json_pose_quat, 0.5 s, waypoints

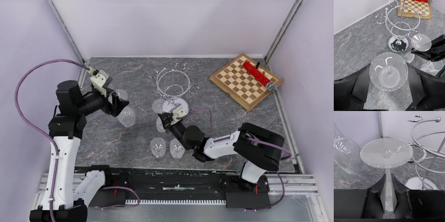R 256 58 189, 77 63 11, 63 -77 -3, 11. L 257 208 321, 70 -63 -32, -66 -75 2, 70. Camera -167 9 952, 50 3 -87, 1 -100 -3
{"right": {"position": [0.256, 0.058, 0.189], "rotation": [0.259, -0.632, -0.213, -0.698], "gripper": 0.011}, "left": {"position": [0.257, 0.208, 0.321], "rotation": [0.215, 0.762, -0.282, 0.542], "gripper": 0.070}}

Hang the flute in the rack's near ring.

{"right": {"position": [0.266, 0.051, 0.190], "rotation": [0.279, -0.627, -0.224, -0.692], "gripper": 0.000}, "left": {"gripper": 0.060}}
